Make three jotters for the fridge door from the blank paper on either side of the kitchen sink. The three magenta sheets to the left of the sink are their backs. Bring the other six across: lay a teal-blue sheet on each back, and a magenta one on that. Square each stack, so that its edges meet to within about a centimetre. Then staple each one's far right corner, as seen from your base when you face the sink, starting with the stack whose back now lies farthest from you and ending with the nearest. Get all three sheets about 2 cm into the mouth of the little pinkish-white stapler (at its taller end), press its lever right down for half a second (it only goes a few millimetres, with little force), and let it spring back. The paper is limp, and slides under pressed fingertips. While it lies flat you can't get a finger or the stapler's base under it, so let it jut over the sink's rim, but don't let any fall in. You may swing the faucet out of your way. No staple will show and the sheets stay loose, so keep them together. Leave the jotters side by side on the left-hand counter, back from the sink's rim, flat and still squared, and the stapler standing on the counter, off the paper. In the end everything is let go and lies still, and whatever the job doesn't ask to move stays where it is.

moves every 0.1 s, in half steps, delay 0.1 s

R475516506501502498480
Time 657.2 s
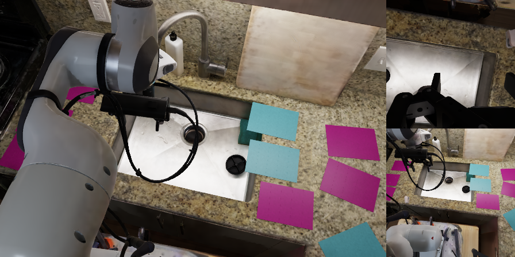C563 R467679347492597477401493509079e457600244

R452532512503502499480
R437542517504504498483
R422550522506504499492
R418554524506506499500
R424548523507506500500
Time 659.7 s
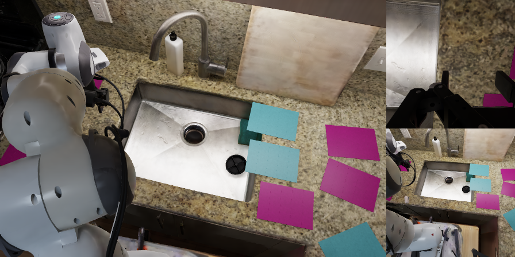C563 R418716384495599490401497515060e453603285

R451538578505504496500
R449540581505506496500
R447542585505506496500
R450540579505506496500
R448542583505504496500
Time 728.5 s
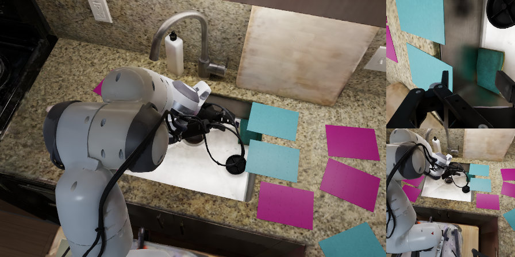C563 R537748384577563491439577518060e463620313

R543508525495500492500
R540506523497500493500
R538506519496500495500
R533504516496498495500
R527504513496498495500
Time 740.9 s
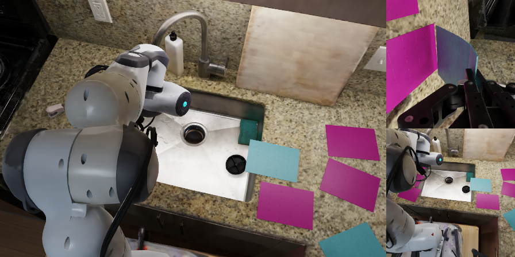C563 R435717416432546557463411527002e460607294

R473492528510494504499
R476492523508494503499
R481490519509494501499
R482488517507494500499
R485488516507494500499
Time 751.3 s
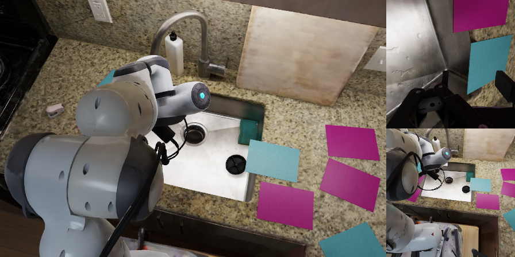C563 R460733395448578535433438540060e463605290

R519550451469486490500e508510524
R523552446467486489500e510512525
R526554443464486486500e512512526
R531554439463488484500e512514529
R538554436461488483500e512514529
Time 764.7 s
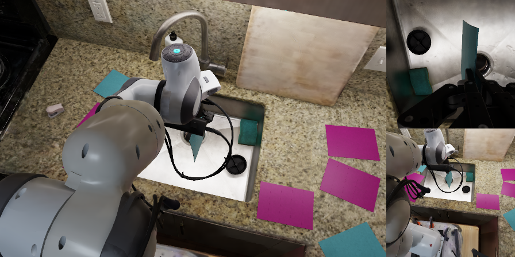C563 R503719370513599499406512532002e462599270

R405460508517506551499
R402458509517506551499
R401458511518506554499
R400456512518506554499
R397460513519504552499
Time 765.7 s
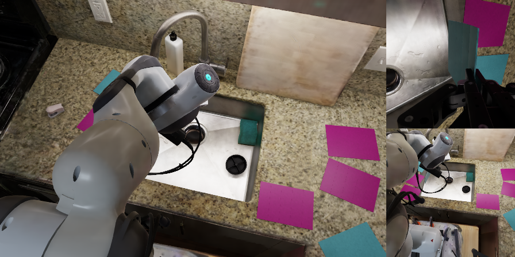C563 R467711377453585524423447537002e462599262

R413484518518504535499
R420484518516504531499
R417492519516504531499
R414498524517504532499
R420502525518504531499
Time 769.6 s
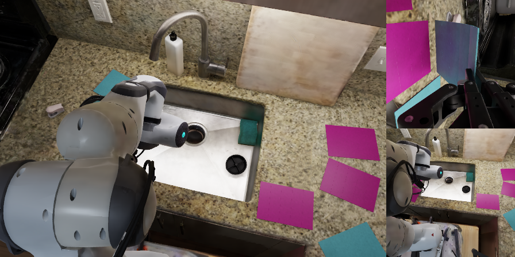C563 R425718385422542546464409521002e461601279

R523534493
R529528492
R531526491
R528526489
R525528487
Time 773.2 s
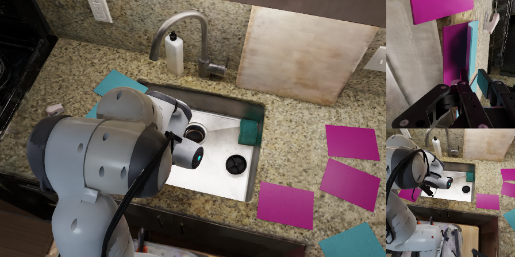C563 R435744380422542547464409521016e465610299

hold
hold
hold
hold
hold
hold
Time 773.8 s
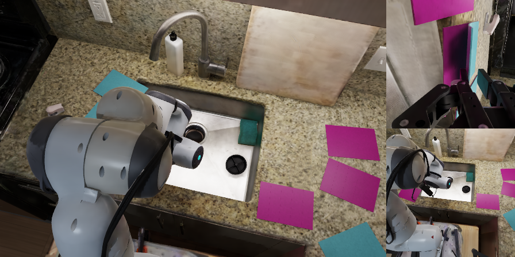C563 R435744379422542546464409521016e465610299

R515500491
R533502481
R554486470495502492500
R567470462492502486500
R577442454486504474540
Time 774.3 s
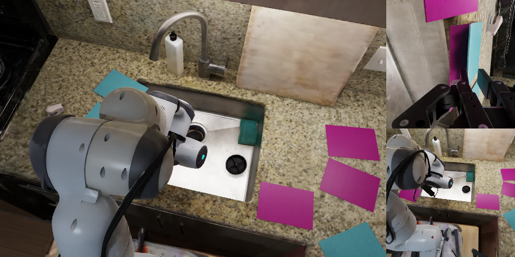C563 R439745378422545544461411522016e466609297

R578418448482504465540
R565402449479504458540
R552398452479504458533
R527424461486506470524
R504454467494504484516
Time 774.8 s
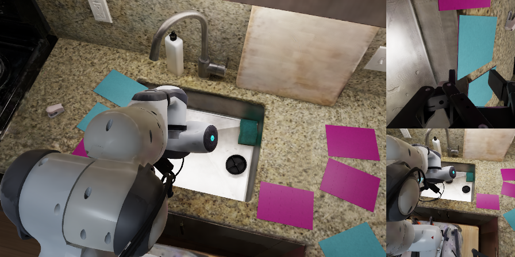C563 R454733372435567536442426533048e465601279

R492486471497502493507
R491506473
R492512479
R494508484
R493504489
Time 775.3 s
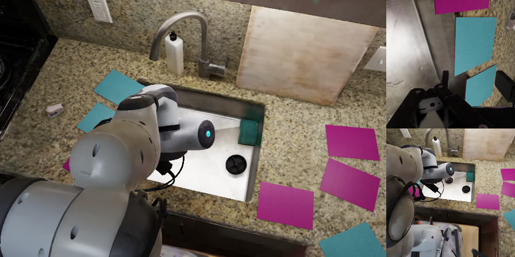C563 R455729370439570536439429535060e464599269

R494498494
R497496498
R497494501
R499494502
R500496500
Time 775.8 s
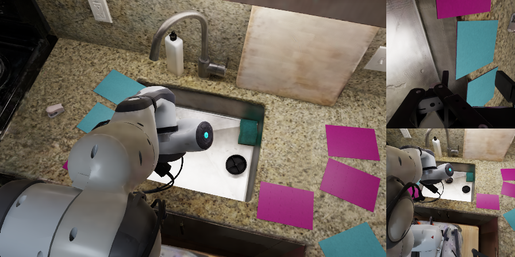C563 R454730368439571535439429536060e463599268

hold
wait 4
R506504502e501500503
R525508502499500494500e500500507
R554514501499498487500e503502514
R591522498497496482500e505504522
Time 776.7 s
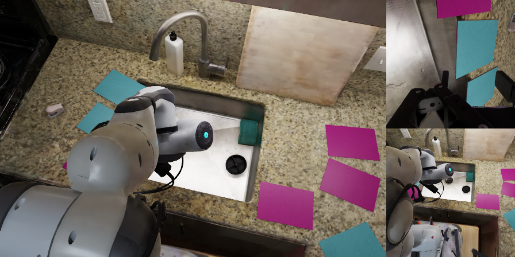C563 R455730368440572535438430535060e463599268

R624528498496494476500e510504532
R655534494495494471500e517508544
R680540488491492469500e527510555
R700548480489488465500e539514562
R716550466486486465500e551516565
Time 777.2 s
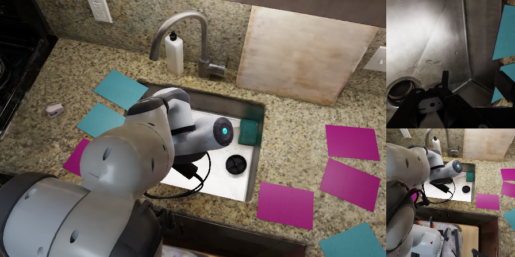C563 R480733364454583531424445535060e465599269

R727552452485484464500e564520564
R735552436482484465500e574522559
R740552420481482467500e585524549
R737548406482480469500e596528535
R727546395481480474500e603530520
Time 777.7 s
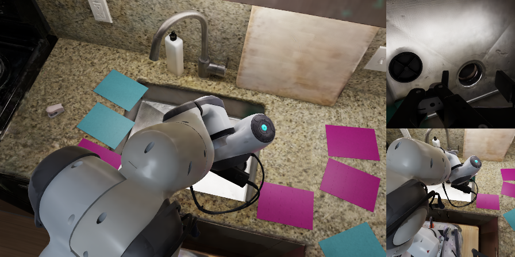C563 R522739352476595519410471533060e473601275

R717542389483480478500e607530506
R699538387484482480500e606532494
R679534389486482484500e601532483
R656530395489482488500e592530475
R634528405492484490500e582528471
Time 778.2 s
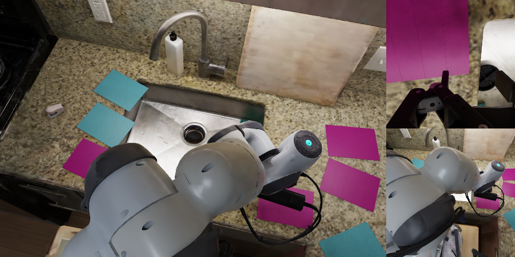C563 R561743329494600505404493528060e486605274

R610526416493486493500e570526471
R584524435495488497500e559524474
R556522457497490501500e548520481
R532520480501492503500e536516487
R516520494501494506500
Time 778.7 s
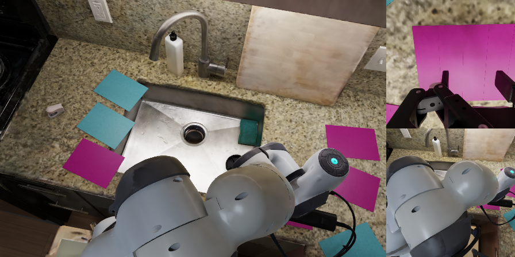C563 R579744314502600499403502523060e494607270

R508520498501494506500
R506520499501494506500
R506520494501496506500
R506520494501496506500
R507518493501496506500
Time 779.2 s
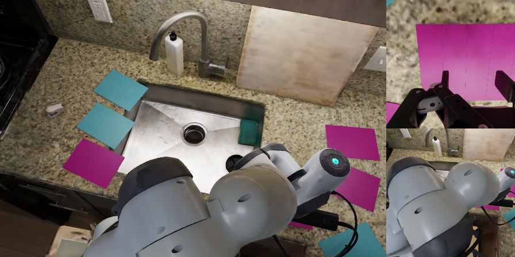C563 R579744314502600499402502522060e495607269

R505514496
R503506499
hold
R496496502
R494494501
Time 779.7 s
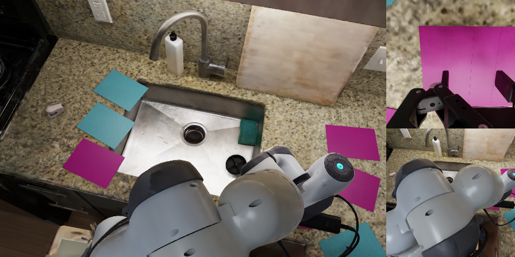C563 R581747314500600500402500520060e498609269

R494496498
R495496497
R496496495
R498496496
R498494496
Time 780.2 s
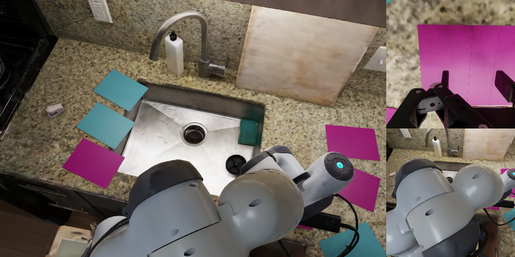C563 R580747314500600500402500520060e498609269

R498494496
R498496496
R499496497
hold
hold
hold
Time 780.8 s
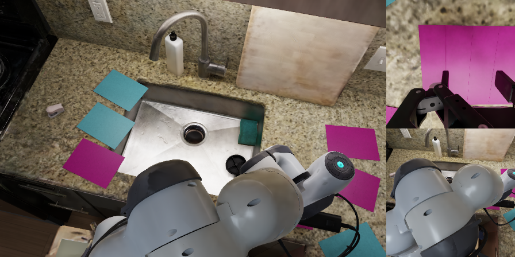C563 R580746314500600500402500520060e498609269

hold
R497502498
hold
R497518501
R499538502500504500500
R500548504
R505554508
R508556510
R511554512
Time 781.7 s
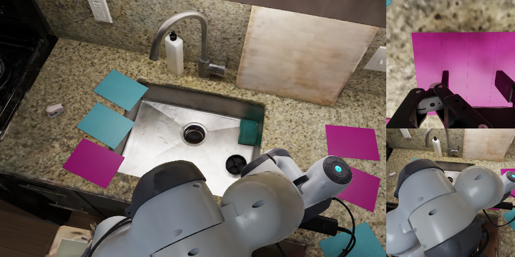C563 R579750312498600500402498521060e500610269

R511546512
R513536513
R494532532
R474532552
R456532569501502498500
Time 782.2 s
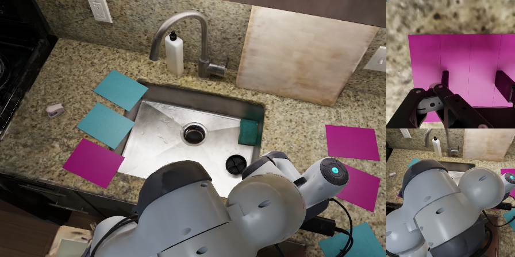C563 R579753313499600499402499522060e501611269

R440532580
R446532563
R442528558
R444528552
R444528552
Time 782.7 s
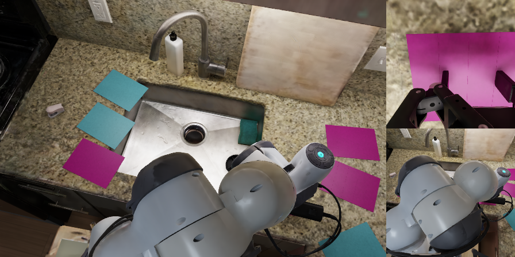C563 R573753323500600500403500523060e500610273

R453526541
R455526538500502500500
R460526534
R461526532
R464528531
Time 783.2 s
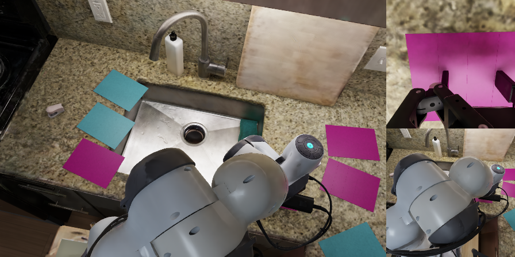C563 R568753328500600499403500524060e498610274

R465526530
R465524530
R465524530
R466520528
R472520522
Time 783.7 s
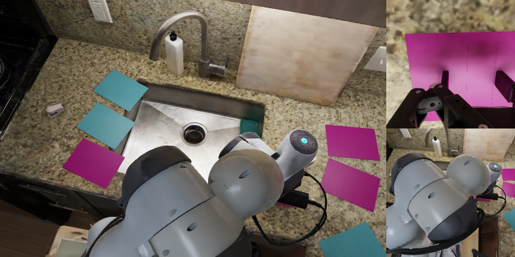C563 R565753331500600499403500524060e497610275

R477520518
R480522513
R483522513
R500500500
hold
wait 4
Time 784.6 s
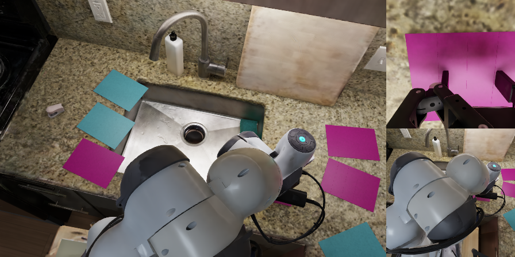C563 R564752332500600499403500525060e497610276

hold
hold
hold
hold
hold
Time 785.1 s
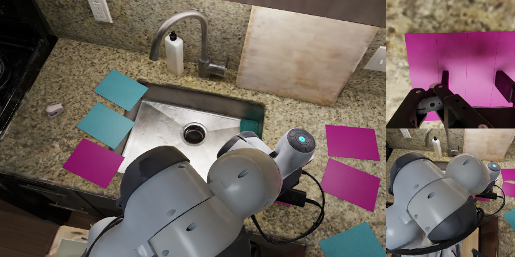C563 R564752332499600500403500524060e497609275

hold
R503482499
R503462499
R491448504498500496500
R475438506498500492500
R453450511493502477500
R436464512490502463500
R427478515488504452500
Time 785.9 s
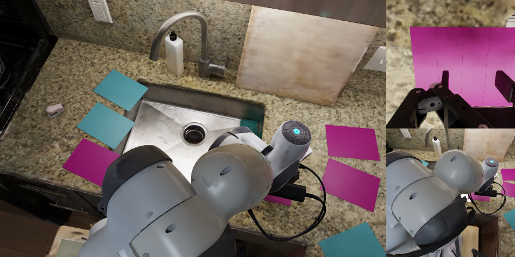C563 R563746333504600499403504522060e491607274

R419486520490504449500
R423486517492504445500
R430484517494504446500
R436482519495504445500
R441480519495504445500
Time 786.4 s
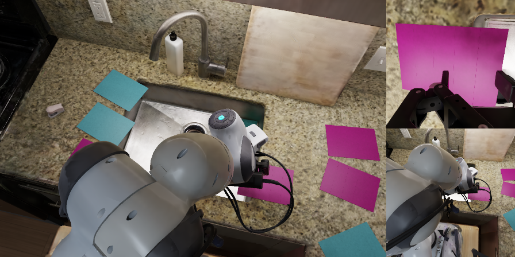C563 R548745336538592489410540518060e479603276

R452486519493504444500
R461494520493504444500
R480514516493504444500
R496536514494502446500
R503540514497502463500
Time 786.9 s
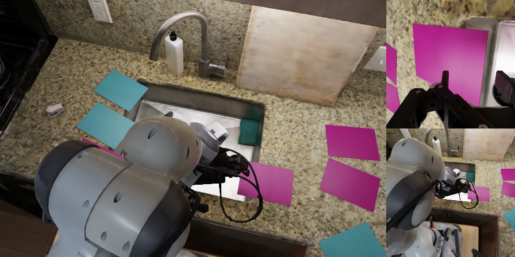C563 R540743337568571483430571513060e474603280

R516544515499502476500
R530538516502504482500
R533530519501504487500
R533524516501504491500
R529520514502504494500
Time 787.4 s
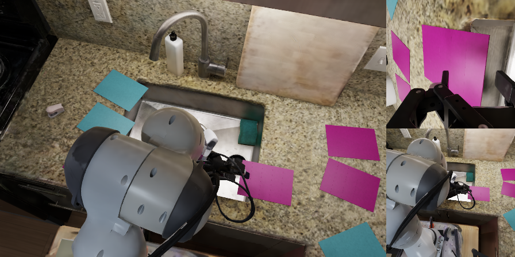C563 R542748336579558482443581511060e482607288

R527514513
R527512510
R525510509
R526510507
R521512508
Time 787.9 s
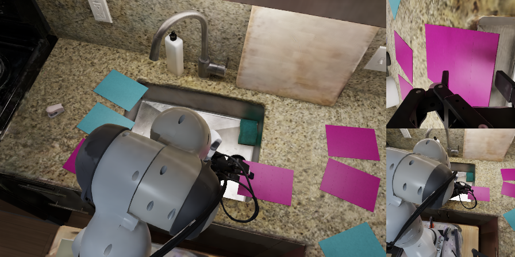C563 R546749336580557481444582511060e484609289

R515512510
R512514510
R510514511
R510514511
R508514510
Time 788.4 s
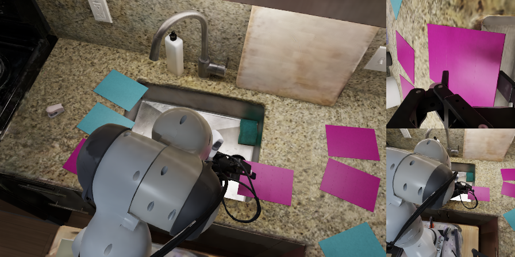C563 R547748336580556481445583511060e485609289

R506514509
R503510507
R500506507
R497502505
R495498504
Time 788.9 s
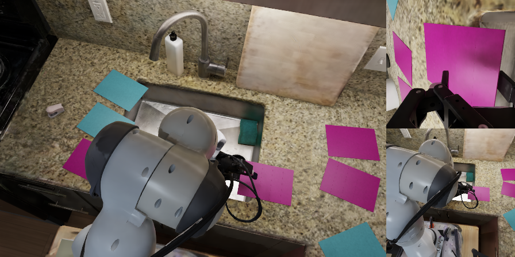C563 R549751337580557480444582513060e487610291

R497496501
R498496499
R499496497
R500496496
R499496497
R499496497
R499496497
R499496497
R499496497
R499496497
R499496497
R499496497
R499496497
hold
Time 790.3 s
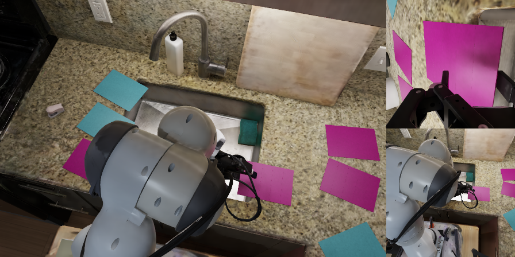C563 R548750337580557481445582513060e487610291

hold
hold
hold
hold
hold
R499502502501500503460
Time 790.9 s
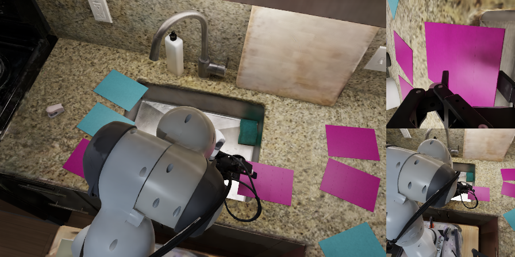C563 R548750337580557481445582513060e486610291

R499502502501500503460
R499502502501500503460
R500502500499500502460
R500502500499500502462
R500502500499500502471
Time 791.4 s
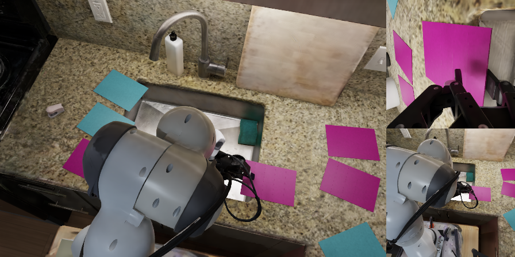C563 R548750337580557481445582513025e486610291

R500502500499500502480
R501500498499500502489
hold
R498508496
R499506494
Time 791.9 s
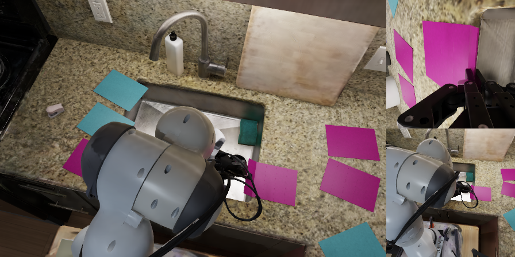C563 R548749338580557482444582513002e485609290

R500506496
R500506496
R500506496
R500506496
R499506497
R470480502502502511499
R441454510505500522499
R413428518507500530498
R398404523509496531499
R397386525511494528499
